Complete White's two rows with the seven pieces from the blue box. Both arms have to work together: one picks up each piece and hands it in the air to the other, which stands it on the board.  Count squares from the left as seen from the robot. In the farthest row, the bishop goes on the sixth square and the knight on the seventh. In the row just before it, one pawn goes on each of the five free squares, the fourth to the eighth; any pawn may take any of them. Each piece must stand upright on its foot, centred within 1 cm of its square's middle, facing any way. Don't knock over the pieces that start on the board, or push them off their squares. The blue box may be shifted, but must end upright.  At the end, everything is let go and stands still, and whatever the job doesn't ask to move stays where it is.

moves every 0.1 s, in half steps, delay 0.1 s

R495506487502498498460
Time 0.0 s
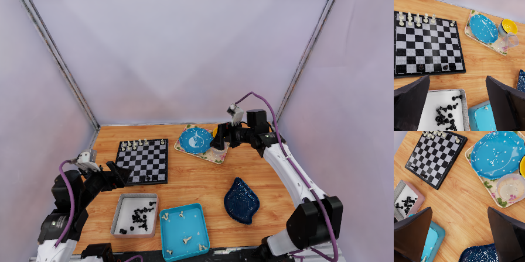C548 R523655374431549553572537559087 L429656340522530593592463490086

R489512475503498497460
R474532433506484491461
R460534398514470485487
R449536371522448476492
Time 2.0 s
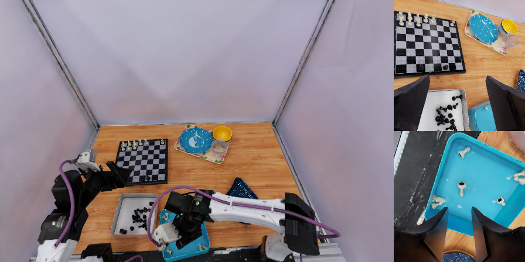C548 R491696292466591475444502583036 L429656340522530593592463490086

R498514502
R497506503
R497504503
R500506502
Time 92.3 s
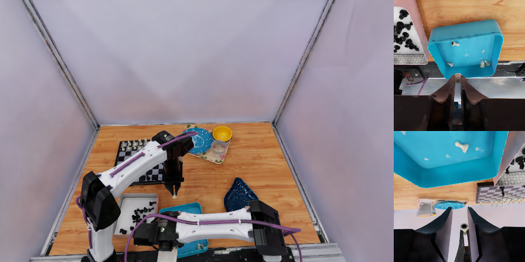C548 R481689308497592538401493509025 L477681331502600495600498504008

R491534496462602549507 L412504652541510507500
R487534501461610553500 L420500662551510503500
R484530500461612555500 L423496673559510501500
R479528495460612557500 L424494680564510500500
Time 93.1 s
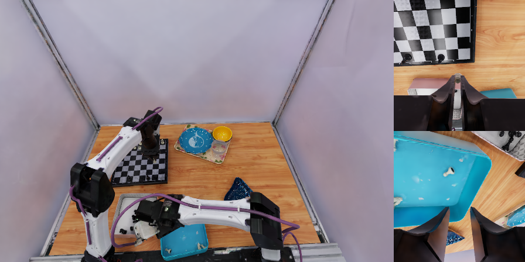C548 R479696309480596521461473588032 L451685374501594533600498502008

R477506501461608565500 L419488674557506503500
R475506502463606563500 L419496672551506503500
R478512505467594556500 L424510671544504504500
R478512505470582549500 L430508673543502502500
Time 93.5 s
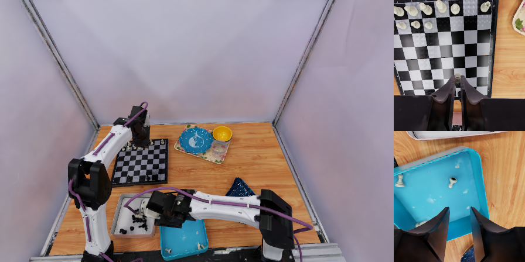C548 R479698310467592521515483598032 L436689395499586550600500502008

R480514506479560538500 L458516630535504500500
R483512504484542527500 L480528586527504498500
R485506505489526520500 L500520545519504498500
R485500503494516515500 L508514528515504499500
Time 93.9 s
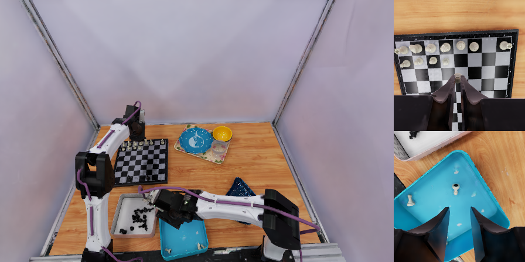C548 R479701311461589523543495590032 L428697410498582558600501503008

R489500504495510511500 L507502524513502499500
R493500503496506509500 L507494524513502499500
R494500501496504507500 L507492522511502498500
R496500501496504507500 L508490520511502498500
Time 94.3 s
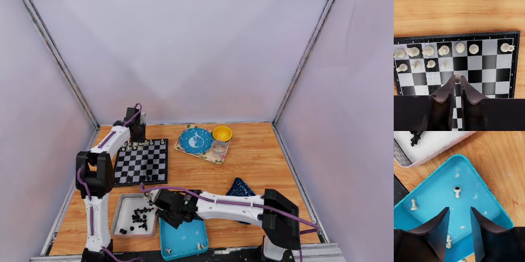C548 R478701311460589523546498589032 L428699410498581559600501502008

R496498501498504508500 L506490520511502498500
R498498502499502506500 L506490520511502498500
R496496501 L507492516508502500500
R498496502 L506494512
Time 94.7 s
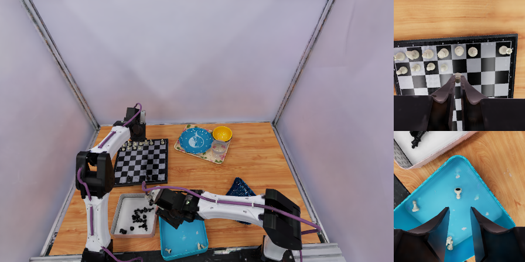C548 R477701311458588523548500588032 L428699412499579561600500501008

L503496505
hold
hold
hold
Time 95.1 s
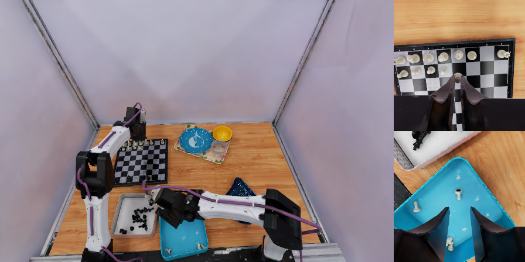C548 R477701311457587523548500588032 L429698413499578563600500501008

hold
R489522502502500502500 L503514505502498500500
R477542503503500505500 L504528509504498499500
R475560502 L505540507
R479570503 L505546505
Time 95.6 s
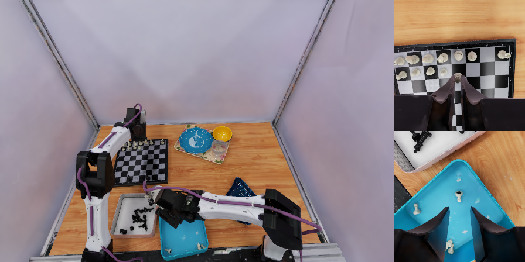C548 R476702311455586524548501588032 L429700413499578563600500501008

R485562501 L505532505
R487554501499500496500 L505524505
R487546501 L506518508502498498500
R490540500 L505514505
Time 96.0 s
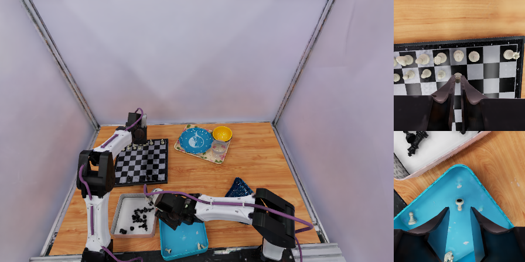C548 R474709312455586524548501588032 L429706413499578563600500501008

R494544499 L505518503
R496542499 L506520501
R498542498499500494500 L506518501
R501544496500500492500 L504518501
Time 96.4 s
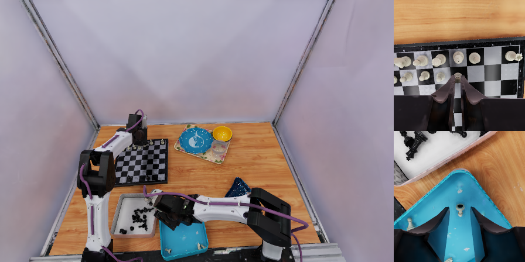C548 R473712312454585524548501588032 L429708413499577563600500501008

R503544497500500492500 L504518501
R505538497499500494500 L506516499
R507540495498500491500 L504516499498500500500
R510538494498500491500 L505516497
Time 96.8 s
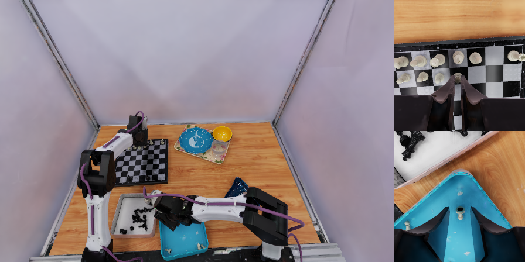C548 R473714312455586524548501588032 L429710413499577563600500501008

R507536495498500491500 L505514497
R507532495499500494500 L504510499
R505530495499500494500 L504506501
R505528495499500494500 L504504501
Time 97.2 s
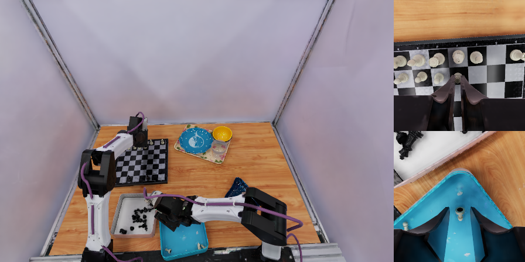C548 R473715312455586523548501588032 L429711413499578563600500501008

R505526497499500494500 L504504501
R505526497499500494500 L504504501
R505524495499500494500 L504504499
R505516497 L504502499
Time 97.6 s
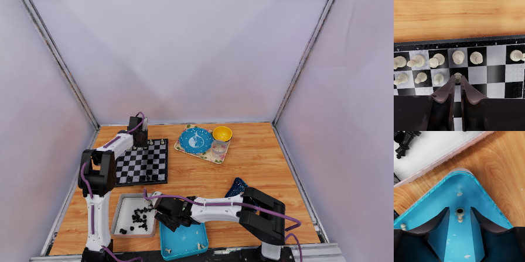C548 R474717312456587523548501588032 L429712413499578563600500501008

R502506498 L504500499
hold
hold
hold
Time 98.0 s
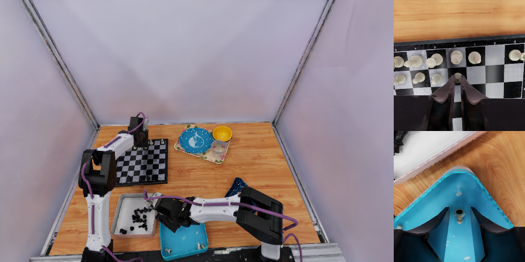C548 R474719312458588523548500588032 L429712413500578563600500501008

hold
hold
R500500500 L500500500
R500504500 L500502500
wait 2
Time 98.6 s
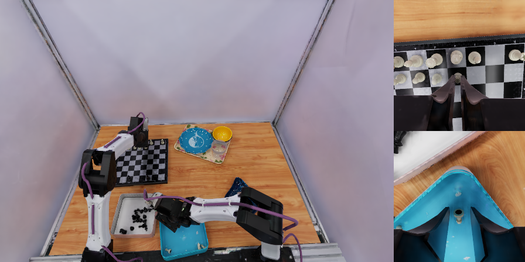C548 R474719312458588524548500588032 L429712413500578563600500501008

R500504498500500500477 L500502500498498500513
R500504498500500500477 L500502500500498500513
R502504498498500498483 L500500502500498500511
R500502498498498498495 L498500500
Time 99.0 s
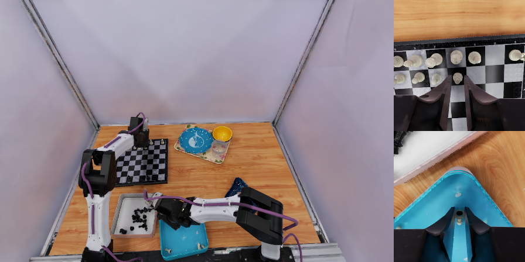C548 R474719312457587524548500587015 L429712413500578563600500501019

R500502498498498500495
R500502500500498500495
R500502498498498498504
R507496495499498496500 L497496495496500501500
R515490495497500493500 L498490489494500501500
R525460489498496489500 L497462485492500500510
R534430485499492487500 L500430484490500500510
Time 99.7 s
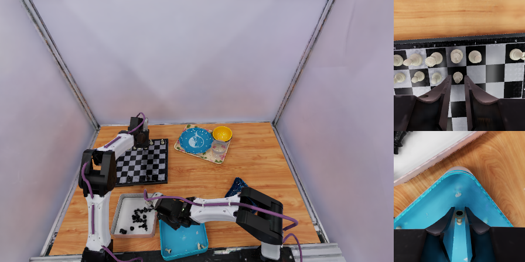C548 R474719312458587524548500587015 L429713412499579561600500501021

R539398482504472484500 L512386474491500496508
R529366482509452486500 L527350463494502492500
R514374485516422483500 L553368414483504486500
R512404482520402476500 L575386369473508482500
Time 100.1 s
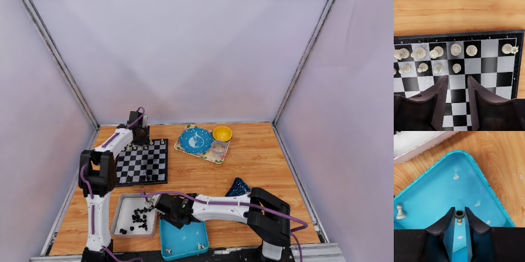C548 R479710311463591521539495592015 L431704410500582557600499502030

R519442480523388464500 L586410339462510479500
R525462479522382458500 L591438320448510476500
R521468480522378458500 L587464311435508479500
R519474482522378456500 L581476307424506481500
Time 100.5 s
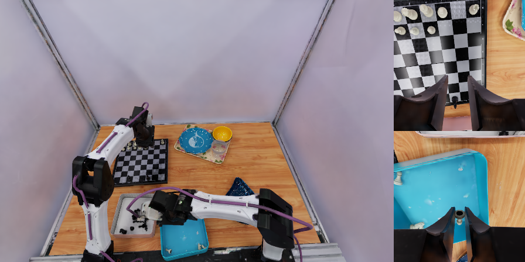C548 R479701310468594514492482598015 L444691392509589545600491498030

R521478482522378456500 L579472309421502488500
R519476482522378456500 L581454317424500491500
R518476484522380456500 L583456326426496499500
R518476486522380456500 L583470326423494505500
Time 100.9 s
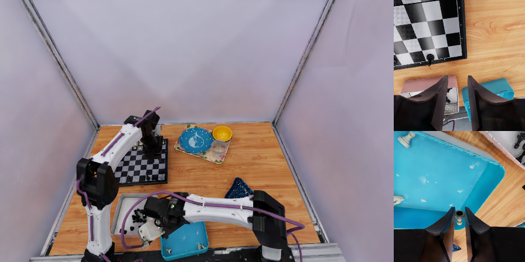C548 R481699307480598509439481577015 L457688369515598515599485498030

R518478486524382458500 L583480326428492510500
R518480486524384458500 L580478330436490512500
R518480484521398462500 L578470329448490511500
R521482482518412465500 L575466333457490511500
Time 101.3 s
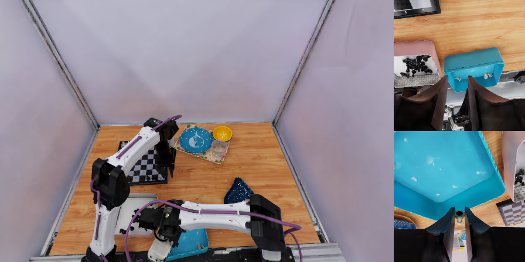C548 R482698305492599512406488533015 L472688348510599488599490501030

R522484483513436472500 L564480336460490513500
R524484483509454479500 L551484339466492515500
R523486489506472485500 L526488370475492513500
R524488493503482488500 L505494399481492510500
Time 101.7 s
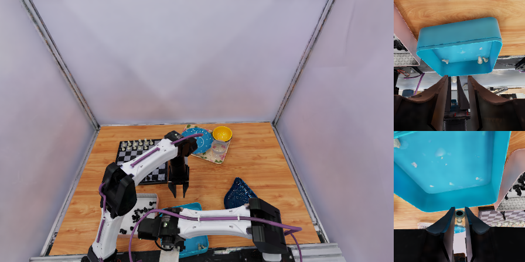C548 R482698302497599517400496505015 L484690329504596474600496501030

R524488495502490490500 L492490437488492506500
R523488497502492492500 L487486460491492502500
R525488498502494492500 L489476475494494499500
R524488495500494492500 L488472479495496497500
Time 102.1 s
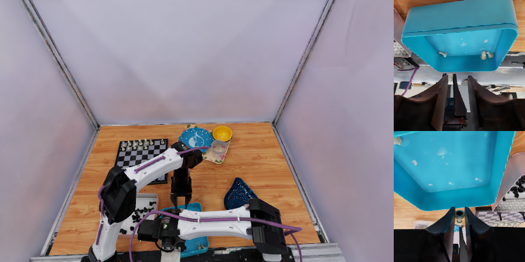C548 R482698302498598518400498500015 L486694317498595468600502502030

R522488495499494494500 L488468481495496497500
R515486497 L488466481495496497500
R507486497 L488466481494496499500
R502492498 L486468480494498499500
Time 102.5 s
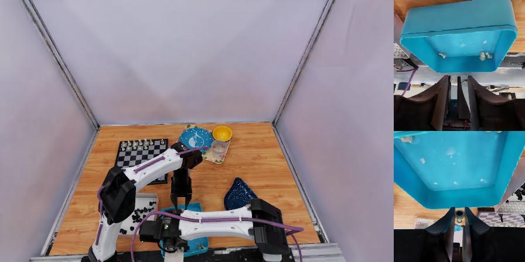C548 R485697302501598518400501497015 L486694317500595468600501503030

L486470480494498499500
R496504499 L488478483494500501500
R496504499 L491490488493500503500
R496504499 L494500492495500503500
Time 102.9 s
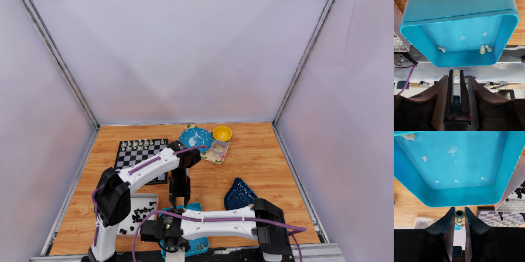C548 R485696302501598518400501497015 L485690315502594467600500504030

R496504499 L497504497
R496504499 L500506502
R496504499 L502506502
R496504499 L501506504
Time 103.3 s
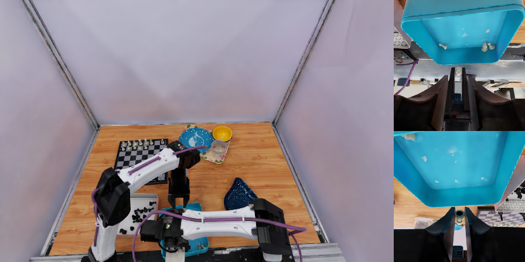C548 R485696302500598518400501497015 L484689314501594466600501504030

R496502499 L501504504
R498502500 L501504504
R498502502 L502504502
R498502502 L502504502
R498502500 L502504502
R498502500 L502504502
L502504502
L502504502
L502504502
L502504502
L502504502
L502504502
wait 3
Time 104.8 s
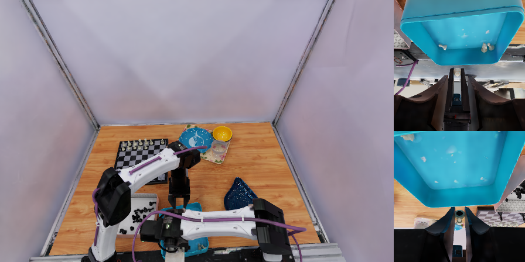C548 R485696301500598518400501497015 L485690314501594466600501504030

hold
L502506492
L506514485502498498500
L504514482
L503512480
L506502481505500497500
L506496481505500495500
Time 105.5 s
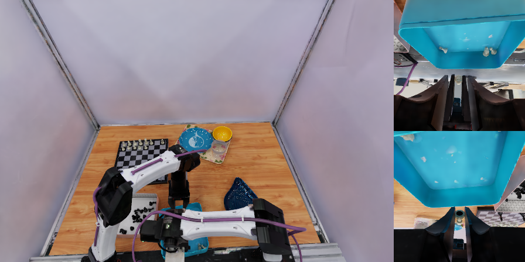C548 R485696301501598518400501497015 L484694313499593464600503505030

L506492481505500495500
L504490482506500493500
L504486484506500493500
L502486484503500495500
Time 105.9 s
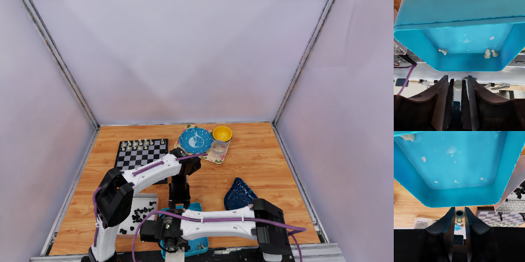C548 R485696301501598518400501497015 L484697311499593464600503504030

L502486482
L502484484
L503482486
L507478489503500495500
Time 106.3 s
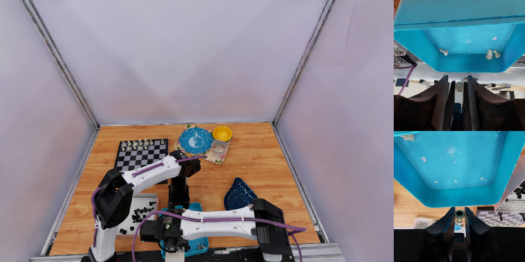C548 R485696301501598518400501497015 L483698310498593464600504504030

L506478491503500495500
L506478491503500495500
L504478491503500495500
L504480493503500495500
L501486494
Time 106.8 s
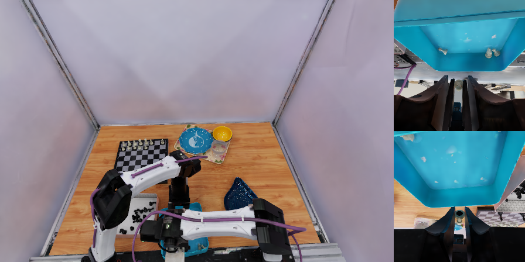C548 R485696301501598518400501497015 L484696309499594465600502504030

L501494496
hold
L498504498
L498504498
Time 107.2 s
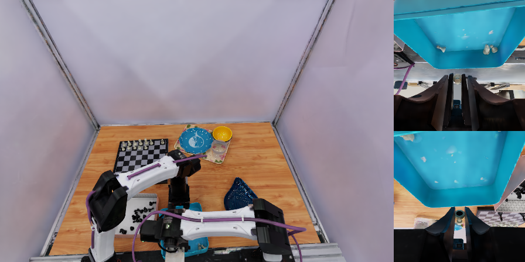C548 R485696301501598518400501497015 L484694309501594466600500504030

L497504497
L498504498
L497504497
L497504497
L498504500
L498504500
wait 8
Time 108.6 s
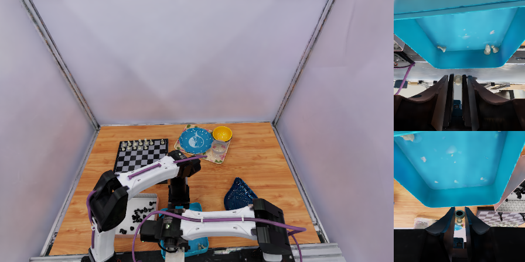C548 R485696301501598518400501497015 L484695308501594466600501504030

hold
hold
L500500500500500500476
L500500500500500500476
L500500500500500500483
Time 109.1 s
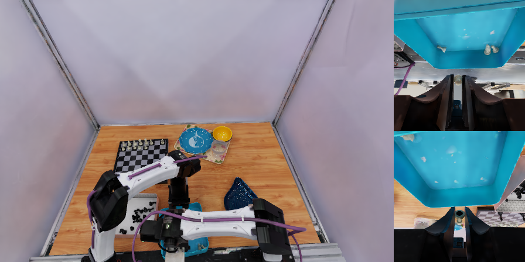C548 R485696301501598518400501497015 L484695308500594466600501504023

hold
hold
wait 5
R500500500500502500514
R500500500500502500509
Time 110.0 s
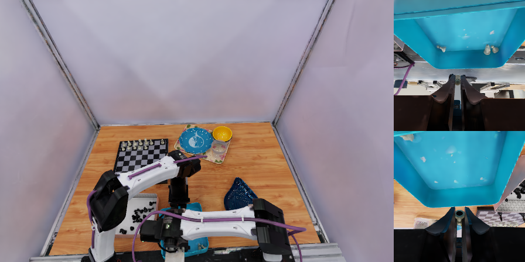C548 R485696301500598518400501497015 L484695308501594466600501505008

R500500500500500500507
hold
hold
hold
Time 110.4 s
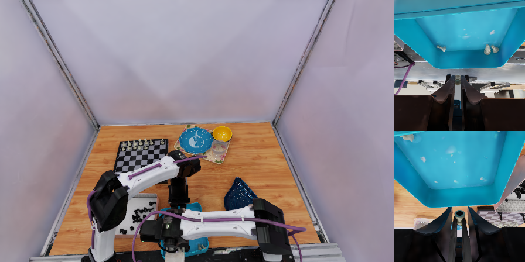C548 R485696301500598518400501497024 L484695308500594465600501505008

hold
L493492503500502502500
L488484506497504503500
R505492497500506500500 L486468536498506502500
R510484492500512498500 L486454569502508498500
R522484485500540500500 L471454617512508491500
R530486476500564500500 L451466649520508484500
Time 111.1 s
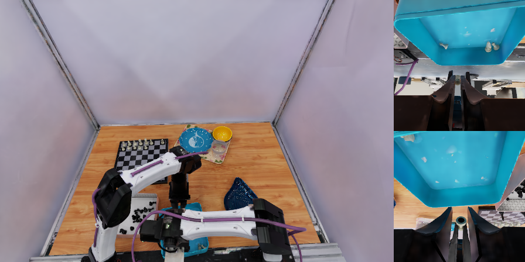C548 R485696301501598518400501498024 L484693310498593463600503502008

R532498477500592500500 L431480667531508480500
R531506480500612500500 L425490676542510477500
R528508486504624501500 L426492678557512476500
R527506488506630499500 L432490688569514475500
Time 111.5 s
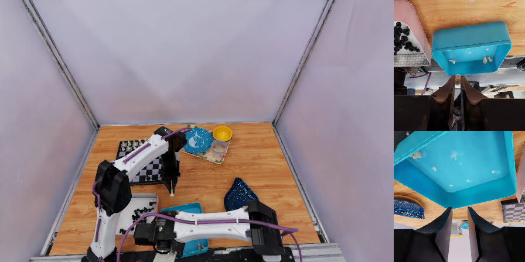C548 R487695299507598517407500538024 L474689336508596474600493504008

R525502487508632500500 L434486696583514478500
R525502489511634498500 L434476707592512482500
R528502494515634497500 L429466710599508490500
R528502494517634496500 L426456705601506499500
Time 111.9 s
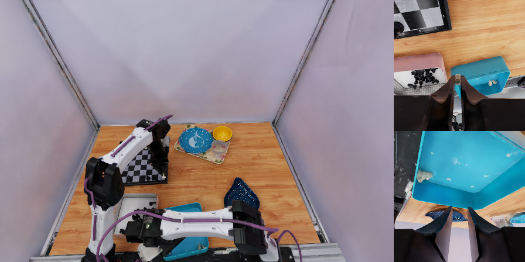C548 R488696297515598514444497583024 L463692359516599500599484498008

R526502494519634496500 L421452699599502506500
R522502493522634495500 L421448699595500514500
R520502492524632493500 L419448699586496518500
R518502494527632492500 L419444701579494520500
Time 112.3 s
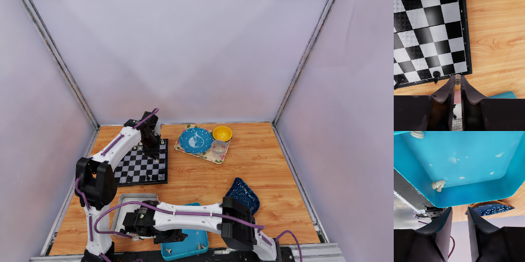C548 R490698296524597511502489599024 L452693381514594532599488492008

R518504492531630491500 L421460701568492518500
R518504494533630491500 L424476708560492514500
R517504496535628490500 L441504659547494509500
R517504498535626490500 L459520606536496506500
